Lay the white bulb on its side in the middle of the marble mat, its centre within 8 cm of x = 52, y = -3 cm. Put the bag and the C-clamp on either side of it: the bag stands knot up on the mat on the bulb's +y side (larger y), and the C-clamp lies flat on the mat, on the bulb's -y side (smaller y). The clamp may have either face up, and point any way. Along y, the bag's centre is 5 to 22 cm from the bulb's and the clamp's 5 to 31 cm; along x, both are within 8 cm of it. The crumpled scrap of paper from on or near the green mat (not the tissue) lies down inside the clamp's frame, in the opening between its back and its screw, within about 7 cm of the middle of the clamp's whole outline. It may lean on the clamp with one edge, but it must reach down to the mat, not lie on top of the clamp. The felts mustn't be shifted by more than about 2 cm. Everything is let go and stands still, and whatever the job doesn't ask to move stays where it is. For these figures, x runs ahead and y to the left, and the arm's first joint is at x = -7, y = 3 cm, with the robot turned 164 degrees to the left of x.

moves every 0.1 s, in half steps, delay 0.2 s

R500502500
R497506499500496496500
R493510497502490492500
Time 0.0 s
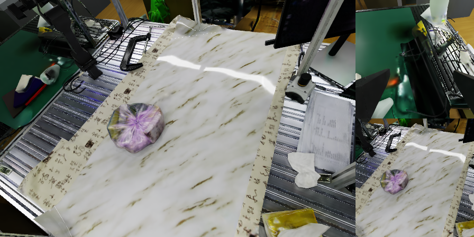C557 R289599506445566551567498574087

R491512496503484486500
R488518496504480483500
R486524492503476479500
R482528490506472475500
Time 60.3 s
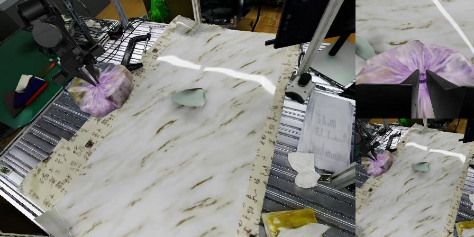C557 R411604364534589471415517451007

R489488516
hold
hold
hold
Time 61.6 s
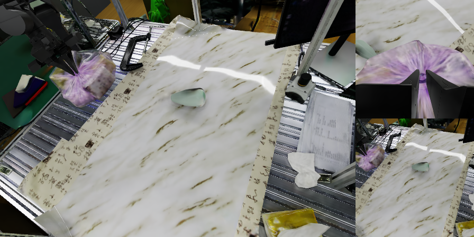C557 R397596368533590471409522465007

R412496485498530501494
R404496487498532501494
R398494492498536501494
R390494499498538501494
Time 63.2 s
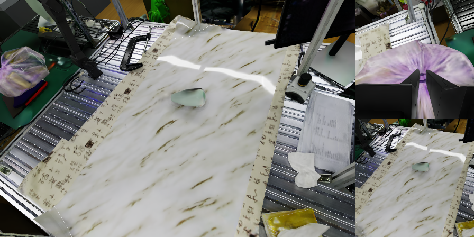C557 R311591389479588457432518571007

R442498625500558504494
R456498628500558504494
R468500629499558503494
R484502631502558503494
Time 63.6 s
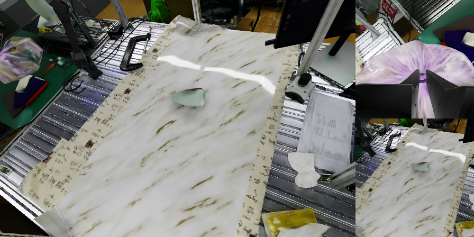C557 R299591410463587467459517590007

R497502630502560503494
R511502626502558503494
R524502620502558503494
R534502613502558503494
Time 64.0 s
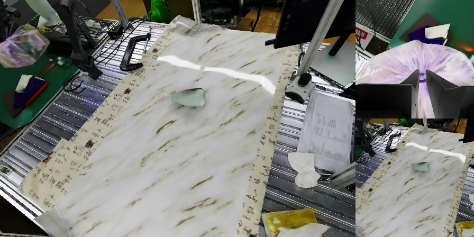C557 R295591439450586489503515599007

R546504606502558503494
R555504598503556501494
R562504591503556501494
R568506580503556501494
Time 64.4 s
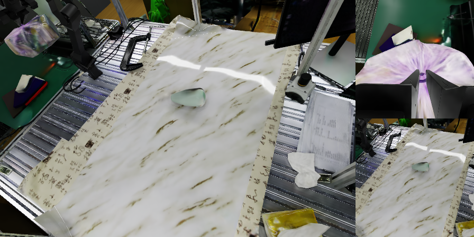C557 R302591461448584511542514590007

R571506571504554502494
R576506561503552501494
R577506551503552501494
R578506541503550501494
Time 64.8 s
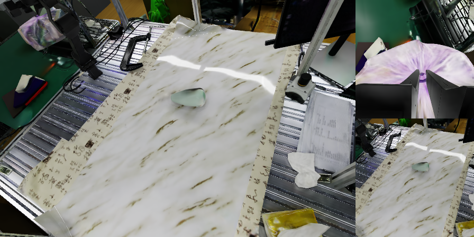C557 R316592477456583532573513567007

R577508532503550501494
R576506523504548500494
R572508516502546499494
R570506510502544499494
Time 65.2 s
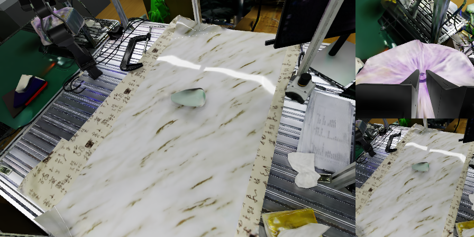C557 R331593485469582548591512539007

R566508503502542499494
R561506499502540499494
R556506495502536499494
R551506494502534499494
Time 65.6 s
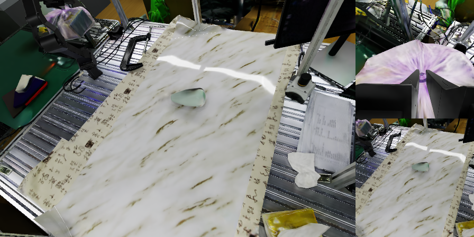C557 R345594486486582556599511510007

R547506492502532499494
R541506490502528499494
R537506488502526499494
R529506489502522499494
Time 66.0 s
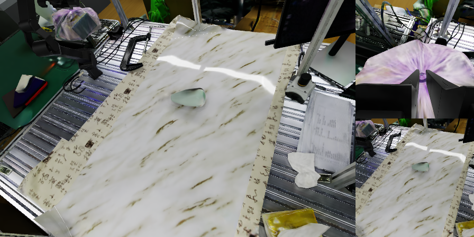C557 R355595485500581559599510486007

R524504489502520499494
R521502492502516499494
R517502494500512500494
R511502495500508500494
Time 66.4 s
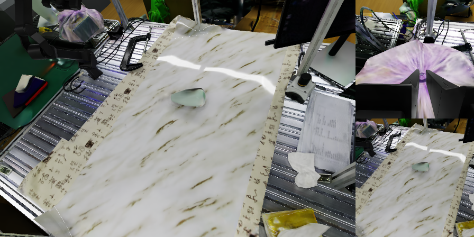C557 R360596483510580559595510472007

R505502497
hold
hold
hold
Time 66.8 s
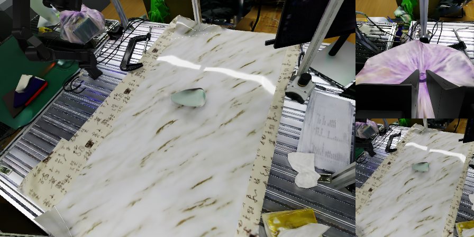C557 R362596481513579560594510467007

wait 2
R502498503500502500494
R513494513500508500494
R528486529500514500494
R547480544499520498494
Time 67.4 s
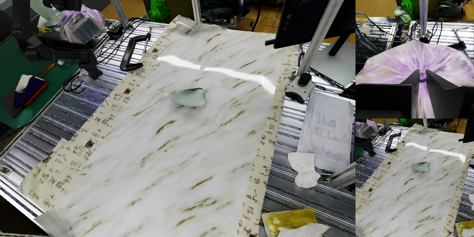C557 R363596481514579560594510466007

R565476554499526498494
R588476560501530497494
R611480562499536498494
R633486560498540497494
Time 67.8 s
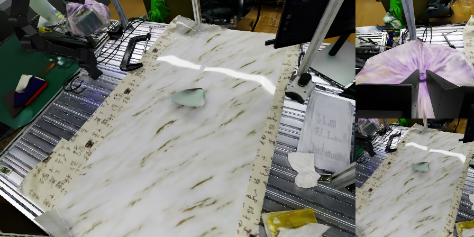C557 R373592490523579557587509452007

R658492551498542497494
R684500532498546497494
R701512510498548497494
R717528483496548498494
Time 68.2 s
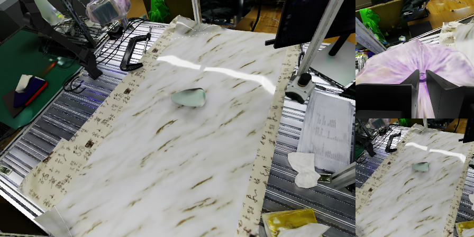C557 R401591502538581545571506429007

R724540453496548498494
R723554422496548498494
R714564393496548498494
R698574365497548499494
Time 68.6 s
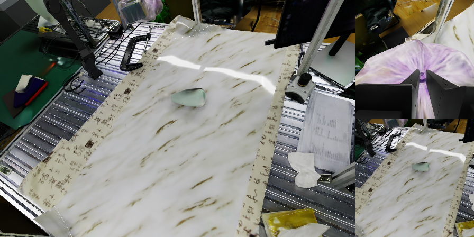C557 R444598498551581528544504410007

R676580344497546499494
R652584333497542499494
R622584330497536499494
R596580337497532499494
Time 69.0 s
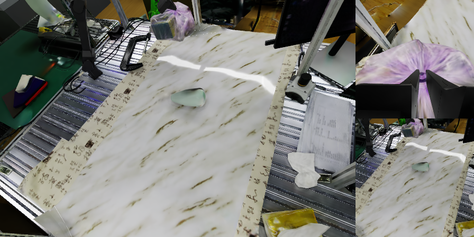C557 R479612474556582511516502401007

R570572353497528499494
R549558376497524499494
R531542407497518499494
R518524446497510499494
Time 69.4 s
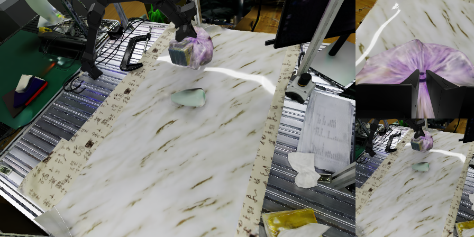C557 R500631439557582495491500400007

R507508481
R502500496
hold
hold
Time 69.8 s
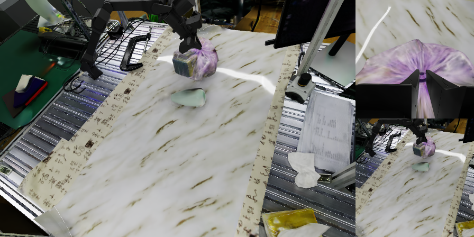C557 R503636430556582490484499401007

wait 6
R500510500502500506494
R500522500503500512494
R498528501501500509494
R498530501
R500526500
